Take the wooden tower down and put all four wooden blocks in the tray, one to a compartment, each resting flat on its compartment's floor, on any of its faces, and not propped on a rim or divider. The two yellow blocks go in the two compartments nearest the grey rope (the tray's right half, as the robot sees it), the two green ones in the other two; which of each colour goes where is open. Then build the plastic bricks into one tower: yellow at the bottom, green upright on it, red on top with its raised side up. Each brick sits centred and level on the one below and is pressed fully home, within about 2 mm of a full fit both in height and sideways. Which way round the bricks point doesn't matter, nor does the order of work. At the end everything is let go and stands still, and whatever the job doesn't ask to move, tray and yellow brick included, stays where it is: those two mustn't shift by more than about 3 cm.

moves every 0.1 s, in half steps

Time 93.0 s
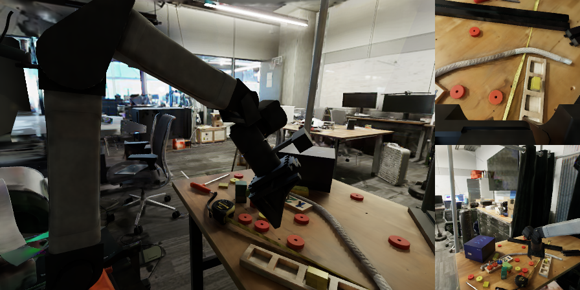C513 R533561352558579479467500406051

R491456576510492487500
R488464571507492491500
R484472574505490495500
R477472594507486495500
R486474575507490493500
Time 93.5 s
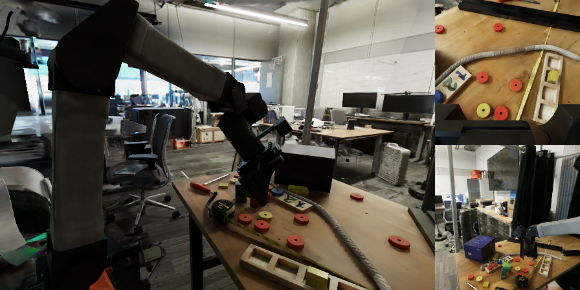C513 R528557365560579486476501403051

R484476572507492495500
R481476578505492495500
R474476597507488495500
R481478576509490495500
R482480574509490495500
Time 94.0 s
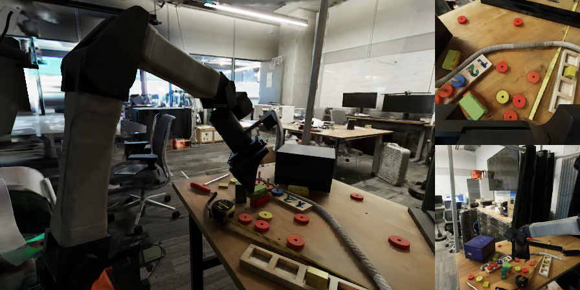C513 R524556378561579491485500401051

R479480576507490495500
R474482587506488497500
R475484575506490497500
R481488564506492497500
R486490555506494497500
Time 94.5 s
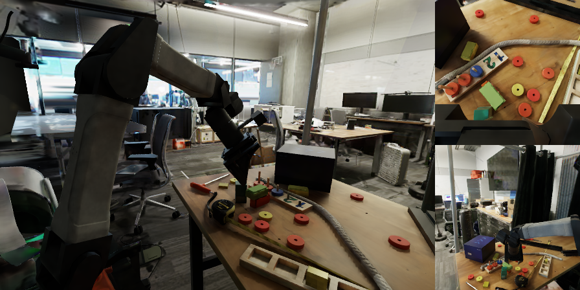C513 R520556389561579495492500400051

R487492551506494497500
R485494546505496497500
R488492541505496497500
R488490541506498497500
R491488535506498497500
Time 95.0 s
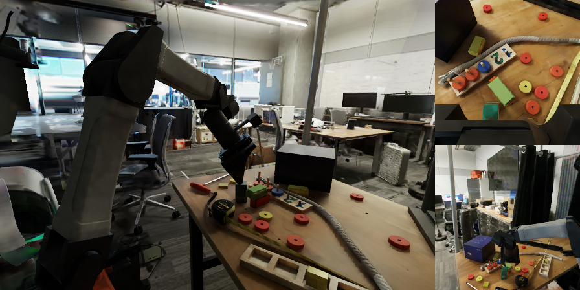C513 R518558394560580496495499400051

R491490533506498497500
R492494531
R492496531504498499500
R494494529
R494490525506498497500
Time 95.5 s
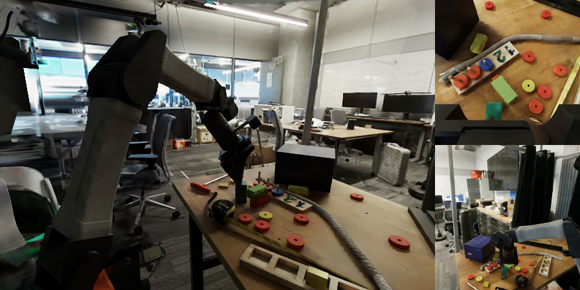C513 R517559395560580496496498400051

R495486523506500497500
R493484523506500497500
R495484523506500497500
R495486523506498497500
R496490518506500497500
